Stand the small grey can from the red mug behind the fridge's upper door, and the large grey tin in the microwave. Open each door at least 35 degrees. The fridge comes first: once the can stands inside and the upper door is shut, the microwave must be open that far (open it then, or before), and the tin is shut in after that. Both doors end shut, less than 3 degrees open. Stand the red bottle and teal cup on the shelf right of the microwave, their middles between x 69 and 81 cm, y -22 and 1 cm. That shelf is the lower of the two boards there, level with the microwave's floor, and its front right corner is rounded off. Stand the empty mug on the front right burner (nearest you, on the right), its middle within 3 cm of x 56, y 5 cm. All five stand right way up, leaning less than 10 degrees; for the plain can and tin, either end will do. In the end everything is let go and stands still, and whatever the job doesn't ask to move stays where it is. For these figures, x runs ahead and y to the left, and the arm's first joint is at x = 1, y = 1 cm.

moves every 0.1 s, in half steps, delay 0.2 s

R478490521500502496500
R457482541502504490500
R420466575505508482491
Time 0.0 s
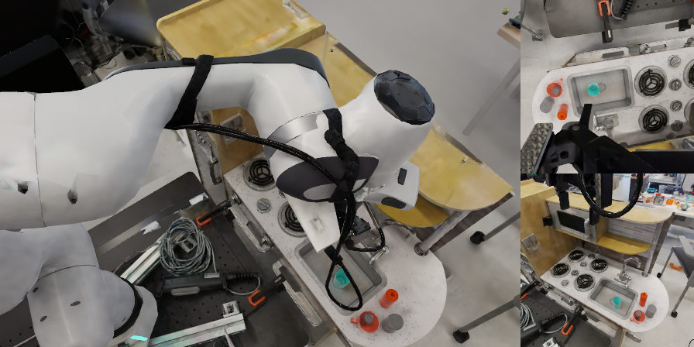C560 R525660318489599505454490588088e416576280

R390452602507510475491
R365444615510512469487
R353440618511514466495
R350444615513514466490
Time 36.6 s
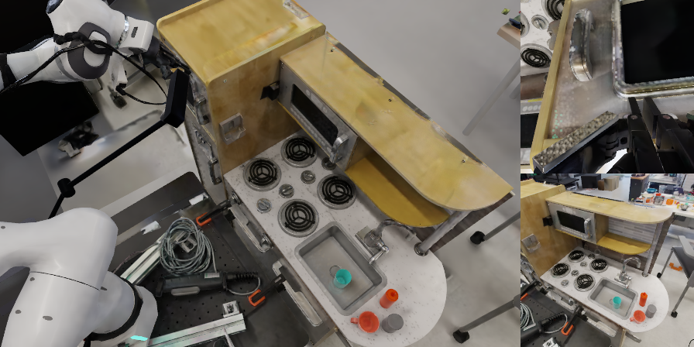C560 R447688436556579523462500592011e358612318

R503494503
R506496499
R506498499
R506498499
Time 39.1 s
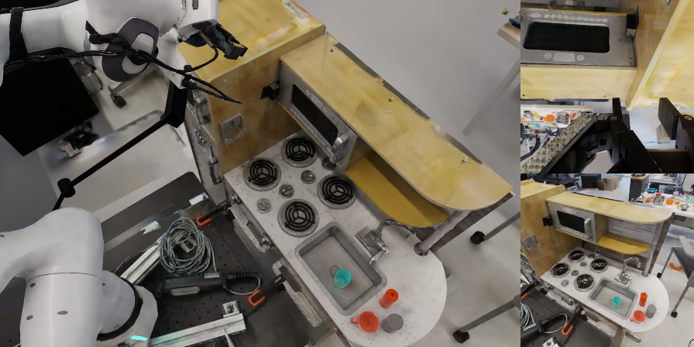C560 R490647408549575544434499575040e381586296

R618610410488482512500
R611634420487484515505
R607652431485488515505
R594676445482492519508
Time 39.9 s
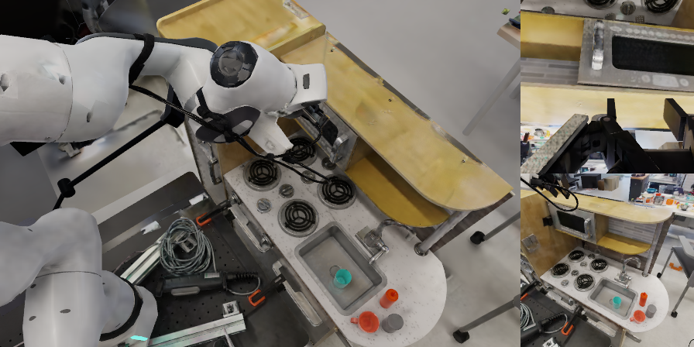C560 R531670381543582538432502573050e416577296

R528646505491502519500
R499606518495498518500
R479578522497496512500
R468558521496496511500
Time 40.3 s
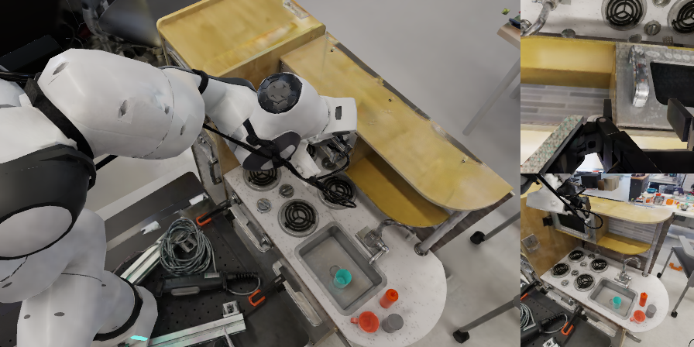C560 R542687376539586532435502576055e434578298

R462552517495496509500
R459552512495496509500
R458554510496494511500
R462550508495496509500
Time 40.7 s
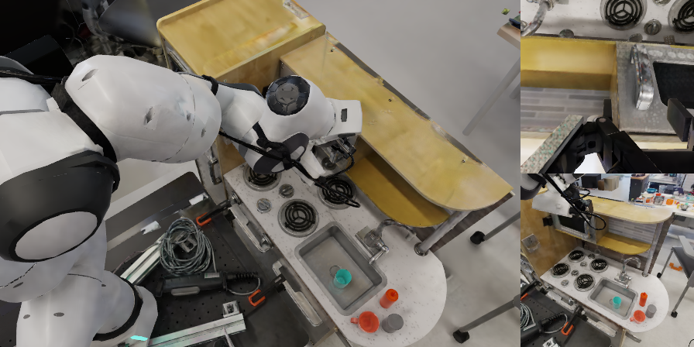C560 R543688378539586532435501576055e439579298

R470536507496496506500
R482520504
R493504499
R501496497
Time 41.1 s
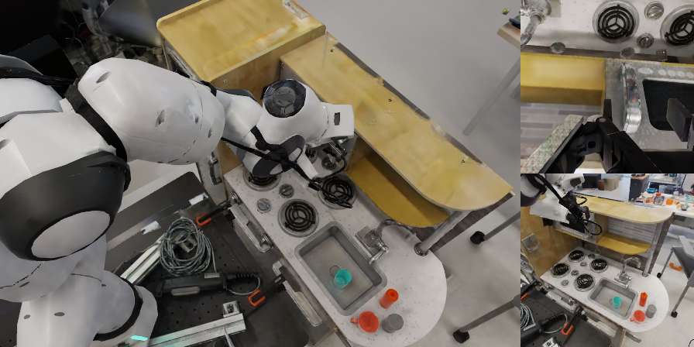C560 R538694379534588532433500574055e440579298

R503494497
R503494497
R503494497
R502494499
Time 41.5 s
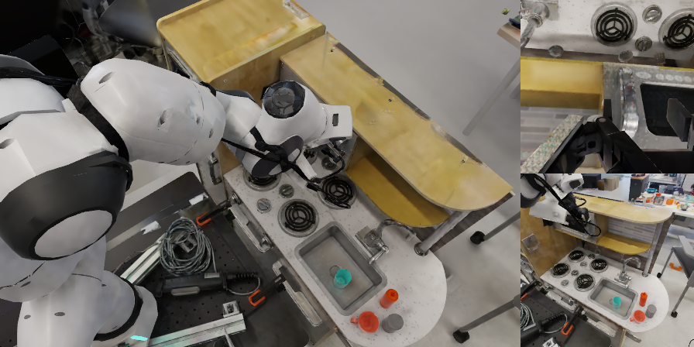C560 R538695379534588531433500574055e441579299

R500494500
R499496498
R499496498
hold
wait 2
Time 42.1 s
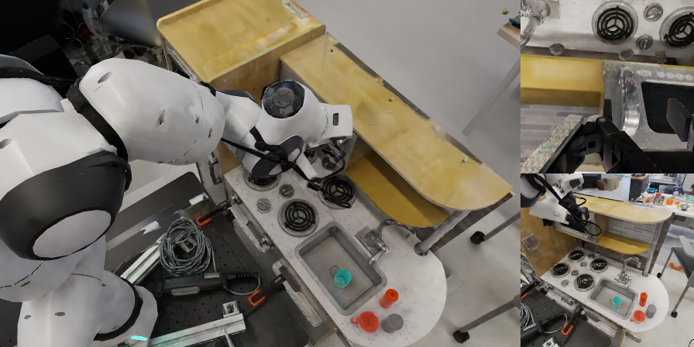C560 R539694379535588532433500574055e440579299

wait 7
R517520514
R536540528
R548554540501500502495
R558564553503500503495
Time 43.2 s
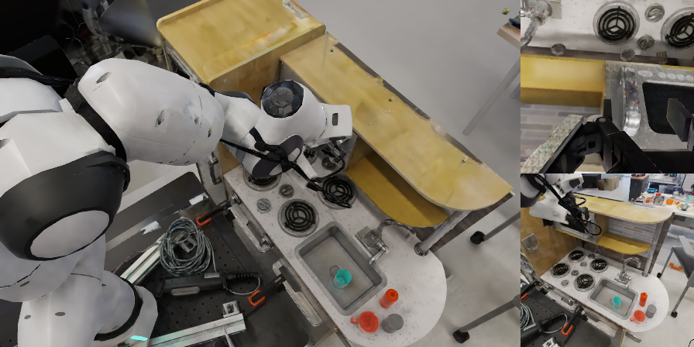C560 R539695378536588530433502574055e442580299

R550554548506500504500
R539540539506498504500
R526526530503498503460
R521514522503498501460
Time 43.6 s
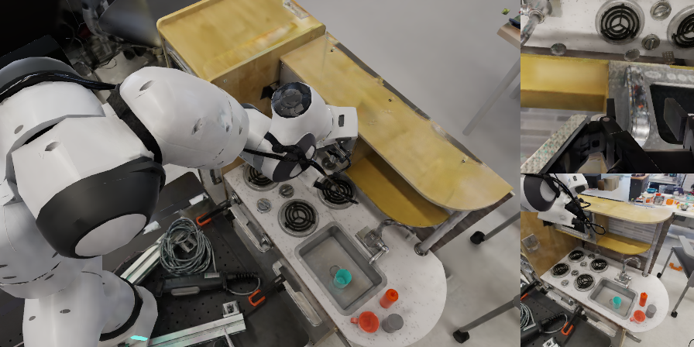C560 R544701382535589530434501575050e449583301

R516510517502498499460
R514510516502498499463
R510512513503498501473
R515510509503500501478
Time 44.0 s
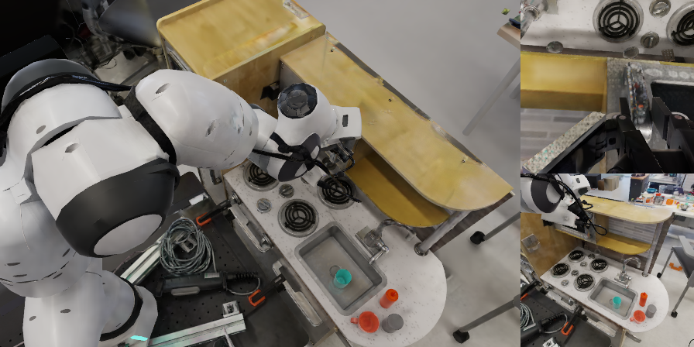C560 R544701384535589531433501574022e452584301

R515510509503500501478
R515510509503500501478
R515510509
R515510509
R515510509
R515510509
R482510495500502504490
R452512480497506508490
R410512465492510512490
R372512454488512516490
R357512454486512517490
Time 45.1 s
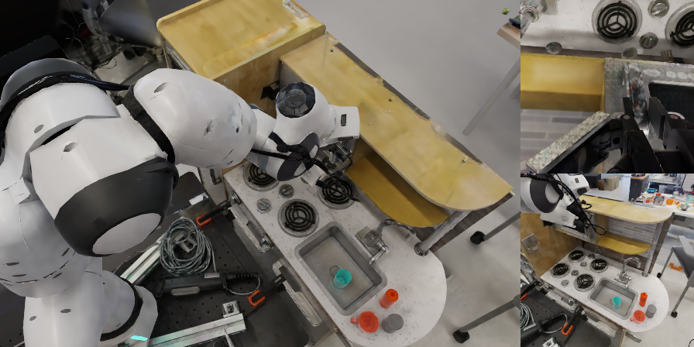C560 R542701383535589530435500576022e449583301

R354512462486508517490
R386512476489504514490
R422512487491500510490
R450512496497500508490
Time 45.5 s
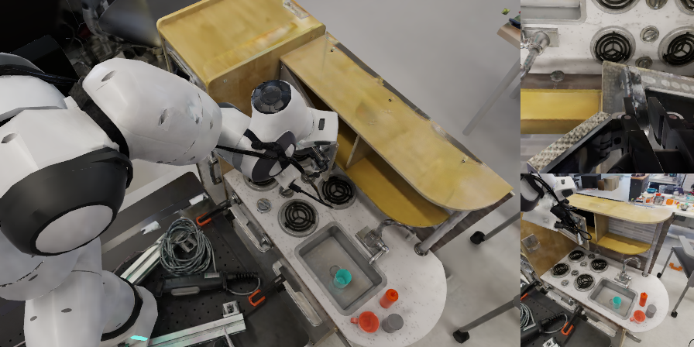C560 R527701377531592523439500579020e439579299

R470512502499500507482
R476512504498498505528
R478512505498498505528
R480512504498498505528
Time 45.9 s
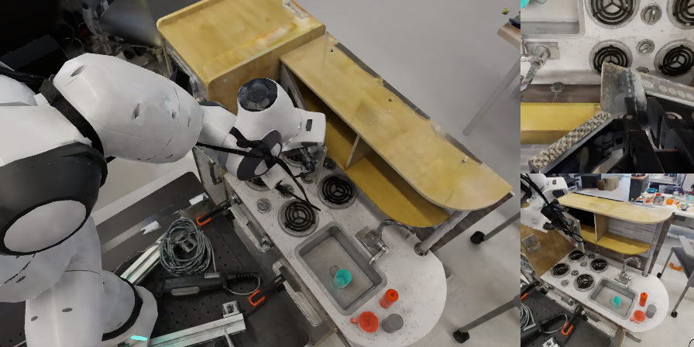C560 R524701376530593522440500580018e434578299

R490506502499498503519
R505498498500498500510
R511496495
R511496495
